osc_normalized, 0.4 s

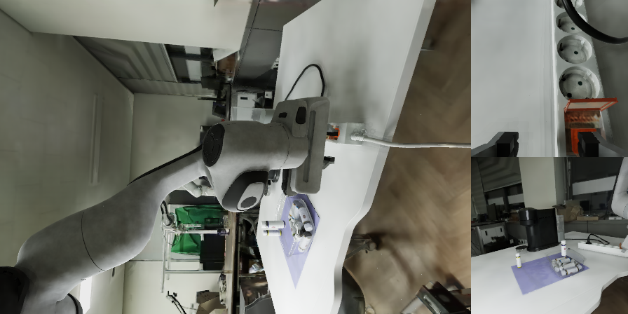R 486 -303 51, 35 12 -93, 32 -95 0, 47. Camera 44 -495 315, 88 46 -11, -8 -9 -99

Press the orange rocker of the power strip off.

[0.067, 0.017, 0.253, 0.000, 0.000, 0.000, -0.25]
